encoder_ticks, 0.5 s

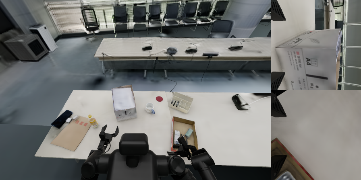R joints 76 -34 -55 -149 -35 45 51, 169 -321 40, 25 52 -82, 62 -73 -27, 87. L joints 47 13 9 -143 15 16 -4, 377 229 110, 96 -15 -25, -15 -99 2, 108. Camera -106 -34 1166, 67 3 -74, 1 -100 -3
2918,1664,1425,357,1647,2565,2624,87,2581,2197,2154,417,2215,2225,2003,108

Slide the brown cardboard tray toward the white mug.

2662,1650,1619,263,1463,2799,2353,88,2581,2197,2154,417,2215,2225,2003,108
